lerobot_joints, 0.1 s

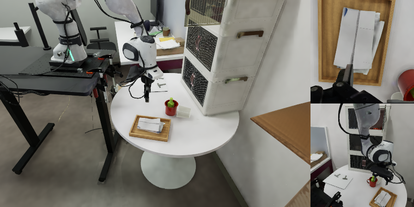R joints -26 46 -2 -115 3 160 -29, 511 -259 205, 0 1 -100, 1 100 1, 87. Camera 607 -1105 830, -5 78 -62, 100 7 1
{"j1.pos": -25.7, "j2.pos": 45.7, "j3.pos": -1.6, "j4.pos": -114.9, "j5.pos": 2.9, "j6.pos": 159.8, "j7.pos": -29.2, "grip.pos": 100}

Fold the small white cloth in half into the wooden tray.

{"done": true}
